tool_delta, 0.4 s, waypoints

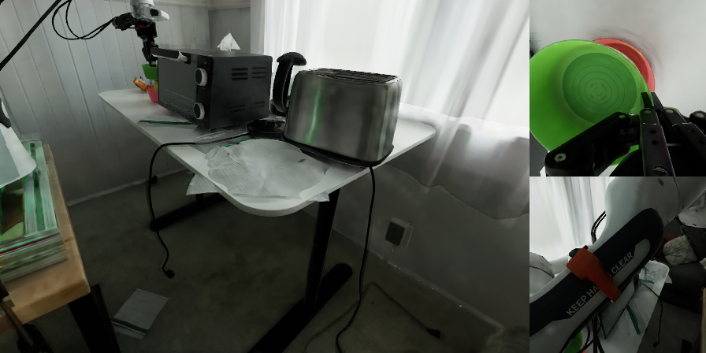R -446 137 1124, 8 98 -17, -63 18 75, 2. Camera 258, 2 48 88, 100 -3 0

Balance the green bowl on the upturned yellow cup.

R491504499501495503498
